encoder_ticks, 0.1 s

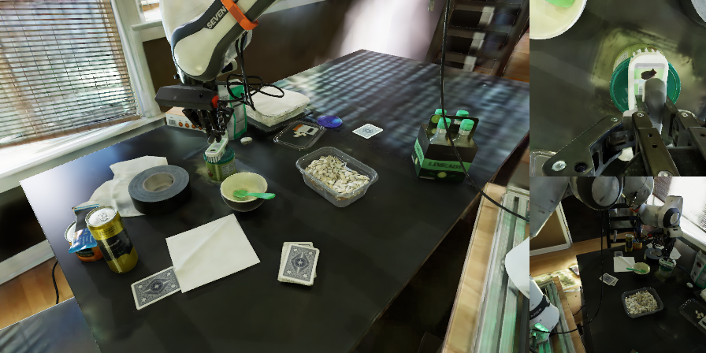R joints -4 49 7 -81 -17 129 84, 732 0 129, 2 -13 -99, 95 32 -2, 19. Camera 185 494 537, 49 -63 -60, -81 -59 -4
2008,2601,2130,1127,1859,3516,3007,19

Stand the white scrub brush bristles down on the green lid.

2010,2599,2126,1119,1853,3534,3015,0
